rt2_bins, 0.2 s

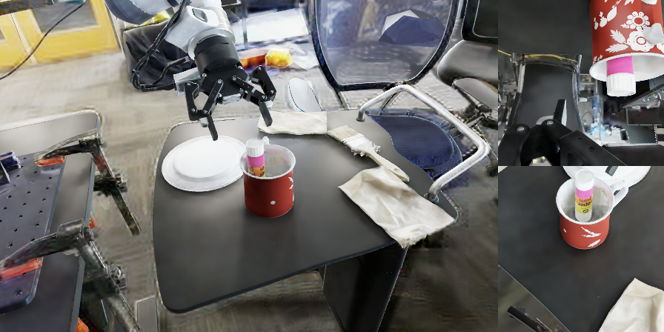R 448 27 143, 4 -82 -58, 100 5 0, 88. Camera 346 -420 431, 18 77 -62, 95 -29 -8

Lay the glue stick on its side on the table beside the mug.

0 134 124 116 128 128 127 20
